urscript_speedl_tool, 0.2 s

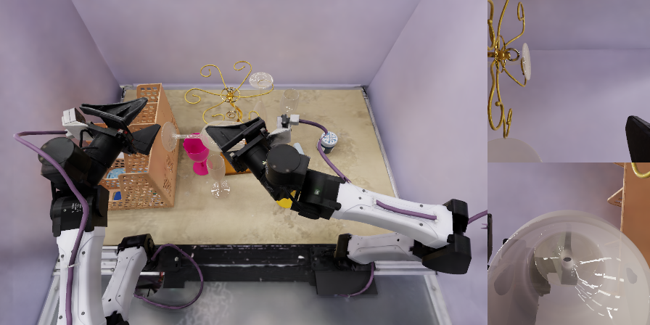R -54 466 323, -57 5 82, 21 97 9, 68. L -221 446 368, 34 -1 94, 0 -100 -1, 87. Camera 859, 0 88 48, 100 0 0

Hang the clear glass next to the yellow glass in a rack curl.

speedl(in_tool([0.011, -0.027, 0.011, 0.04, 0.18, 0.29]), a=5) # right
rq_move(98) # right
speedl(in_tool([0.000, -0.002, 0.000, 0.00, 0.00, 0.00]), a=5) # left
rq_move(0) # left
